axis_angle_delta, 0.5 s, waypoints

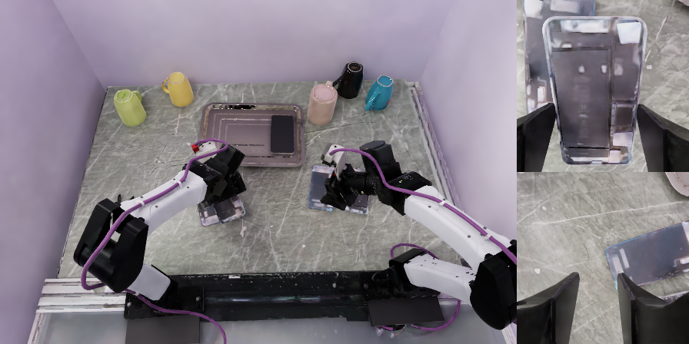R 226 -138 123, 37 68 -63, 85 -53 -7, 39. L 272 144 76, 51 7 -86, 32 -94 12, 78. Camera -187 61 965, 51 -2 -86, -7 -100 -2

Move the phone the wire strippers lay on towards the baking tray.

right position: 0.0 0.0 0.0; rotation: -0.45 -0.72 -0.52 0.1; gripper: 4.0
left position: -1.5 -10.7 -0.3; rotation: -0.37 0.24 0.90 6.5; gripper: 3.6
